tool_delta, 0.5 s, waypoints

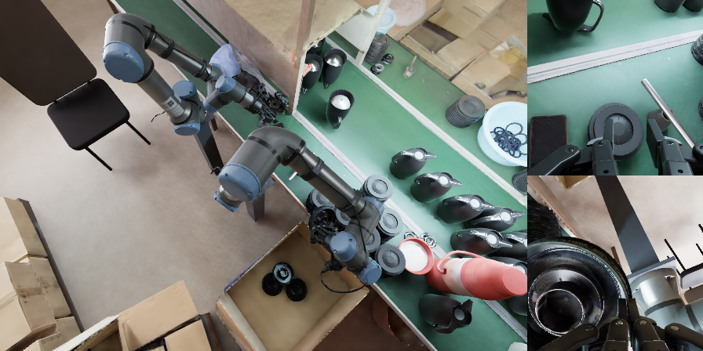R 201 1093 185, -43 69 59, -90 -27 -34, 3. L 51 1099 697, 70 71 -9, 21 -32 -92, 30. Camera 1361, 0 94 35, 100 0 0

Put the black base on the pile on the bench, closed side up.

R340435494470467462497 L593633515462548531501
